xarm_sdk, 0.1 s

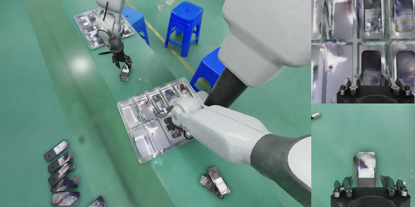R 360 -448 46, -7 -7 -99, -71 71 -1, 63. L 316 5 28, -2 -21 -98, -99 11 -1, 46. Camera 522 177 755, -25 -40 -88, -85 52 0
right.set_servo_cartesian([359.6, -447.9, 45.6, -179.7, -5.8, -135.1])
right.set_gripper_position(597)
left.set_servo_cartesian([316.1, 4.5, 27.5, -179.6, -11.9, -96.1])
left.set_gripper_position(442)

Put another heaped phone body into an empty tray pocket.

right.set_servo_cartesian([358.5, -449.5, 31.4, -179.6, -5.8, -135.2])
right.set_gripper_position(599)
left.set_servo_cartesian([313.8, 3.8, 22.4, -179.8, -11.9, -96.2])
left.set_gripper_position(336)
